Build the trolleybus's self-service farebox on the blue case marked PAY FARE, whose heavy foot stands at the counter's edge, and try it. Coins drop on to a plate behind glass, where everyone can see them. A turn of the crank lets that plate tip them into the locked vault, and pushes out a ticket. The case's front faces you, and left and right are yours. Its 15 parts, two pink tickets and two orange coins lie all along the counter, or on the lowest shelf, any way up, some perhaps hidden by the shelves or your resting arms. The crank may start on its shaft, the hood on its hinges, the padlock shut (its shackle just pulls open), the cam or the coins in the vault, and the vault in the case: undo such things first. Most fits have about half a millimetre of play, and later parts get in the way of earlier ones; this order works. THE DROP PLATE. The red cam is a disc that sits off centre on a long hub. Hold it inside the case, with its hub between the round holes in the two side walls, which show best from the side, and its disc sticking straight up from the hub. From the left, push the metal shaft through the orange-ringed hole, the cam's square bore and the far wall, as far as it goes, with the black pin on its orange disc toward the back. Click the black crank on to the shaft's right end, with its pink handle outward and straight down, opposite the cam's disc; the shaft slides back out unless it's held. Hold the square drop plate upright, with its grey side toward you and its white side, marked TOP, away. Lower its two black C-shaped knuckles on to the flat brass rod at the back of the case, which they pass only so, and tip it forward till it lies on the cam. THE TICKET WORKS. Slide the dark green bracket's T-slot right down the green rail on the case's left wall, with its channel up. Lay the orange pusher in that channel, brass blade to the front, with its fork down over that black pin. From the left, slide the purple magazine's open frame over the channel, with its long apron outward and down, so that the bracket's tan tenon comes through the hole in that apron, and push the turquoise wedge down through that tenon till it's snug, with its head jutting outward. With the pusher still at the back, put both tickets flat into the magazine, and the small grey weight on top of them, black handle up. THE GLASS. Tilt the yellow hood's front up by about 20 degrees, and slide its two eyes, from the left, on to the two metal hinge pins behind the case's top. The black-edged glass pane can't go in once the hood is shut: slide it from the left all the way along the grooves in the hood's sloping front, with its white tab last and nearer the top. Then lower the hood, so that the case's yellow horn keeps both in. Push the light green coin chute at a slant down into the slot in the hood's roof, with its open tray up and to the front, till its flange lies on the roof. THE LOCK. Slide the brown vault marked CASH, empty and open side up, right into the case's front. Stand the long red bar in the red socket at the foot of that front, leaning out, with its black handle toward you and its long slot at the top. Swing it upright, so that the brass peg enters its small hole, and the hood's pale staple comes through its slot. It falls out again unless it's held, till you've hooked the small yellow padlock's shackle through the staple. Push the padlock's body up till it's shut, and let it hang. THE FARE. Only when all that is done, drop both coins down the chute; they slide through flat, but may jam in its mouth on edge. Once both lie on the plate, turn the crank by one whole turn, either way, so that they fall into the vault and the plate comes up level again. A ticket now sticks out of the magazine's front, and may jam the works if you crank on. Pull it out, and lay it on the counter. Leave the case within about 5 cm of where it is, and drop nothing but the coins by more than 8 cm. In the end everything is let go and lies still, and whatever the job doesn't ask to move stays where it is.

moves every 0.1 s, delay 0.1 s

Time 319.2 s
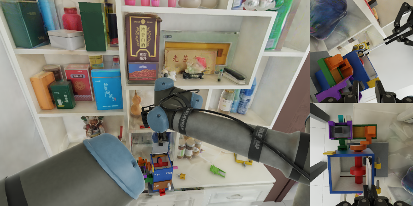C530 R513644398499600501481499598004 L480656379590521539537416460027

R500505500
R499504500
R499503500
hold
hold
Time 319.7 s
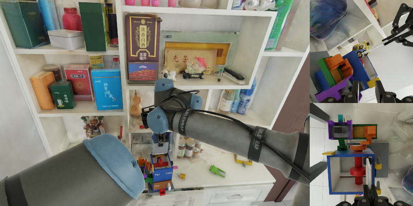C530 R513645398499600500481499598004 L480656379590521539537416460027

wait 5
R500501500
R500502500
R500503500
R501503500
R501504500
R501504500
R501504500
